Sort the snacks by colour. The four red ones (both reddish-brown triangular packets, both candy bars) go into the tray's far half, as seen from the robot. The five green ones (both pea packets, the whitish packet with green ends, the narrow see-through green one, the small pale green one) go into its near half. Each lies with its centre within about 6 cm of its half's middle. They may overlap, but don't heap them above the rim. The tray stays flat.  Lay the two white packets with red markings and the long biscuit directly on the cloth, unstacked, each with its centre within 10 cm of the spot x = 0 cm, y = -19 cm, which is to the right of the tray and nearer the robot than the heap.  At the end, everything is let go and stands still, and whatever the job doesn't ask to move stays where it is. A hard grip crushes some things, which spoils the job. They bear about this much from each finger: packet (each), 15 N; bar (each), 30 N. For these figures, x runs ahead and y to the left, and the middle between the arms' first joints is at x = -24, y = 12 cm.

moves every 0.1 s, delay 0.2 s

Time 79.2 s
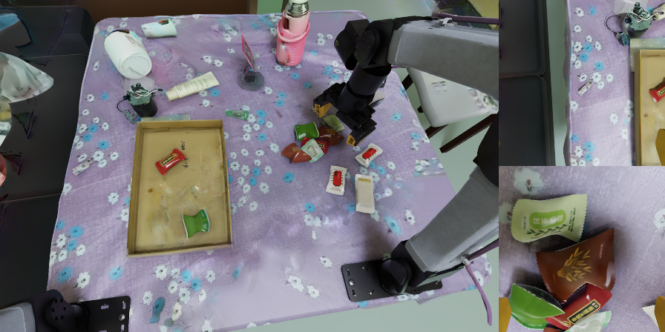C565 R556626337501600498561498421085 L405559302497587549599498511093

R500535505498492499500
R500529505499495499500
R500523504499496500500
R500517502498496500495
R500514501498496499495
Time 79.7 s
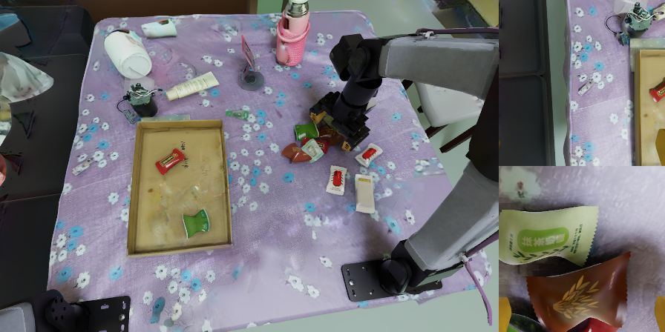C565 R556634338501600499565499424085 L405559302497587549599498511093

R500514499497496499495
R500513499497496499495
R500513498496497499495
R500513497496497499495
R500511497497497499495
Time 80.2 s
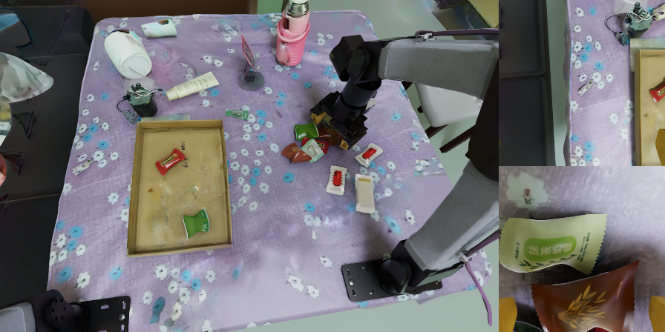C565 R556635339501600500565500424076 L405559302497587549599498511093

R500505499498498499495
R500503499499499499495
R500503498498499500495
R500503498498499500495
R500503498498500500495
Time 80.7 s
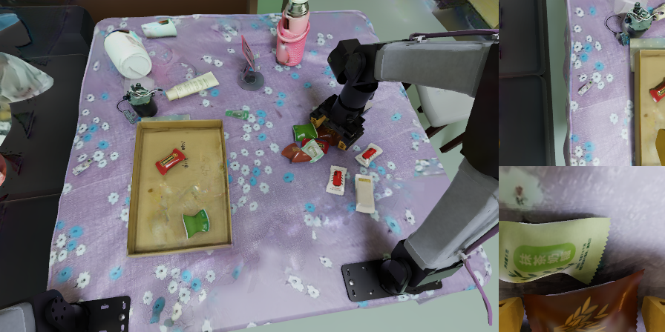C565 R556636339501600499567499426068 L405559302497587549599498511093

R500503498498500499495
R500503498499500499495
R500503498499501499495
R500503498499501500495
R500503498498501500509
